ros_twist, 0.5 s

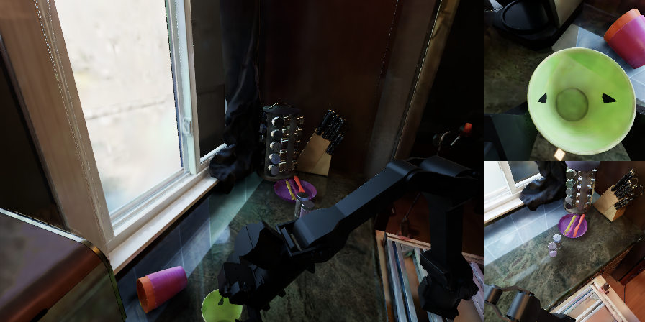R 420 305 80, 54 40 -74, 59 -81 0, 62. Camera 271 555 546, 39 -83 -40, -90 -43 1

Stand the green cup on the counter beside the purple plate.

twist: {linear: {x: 0.057, y: -0.286, z: 0.007}, angular: {x: 0.02, y: 0.03, z: -0.40}}
gripper: {position: 0.052}
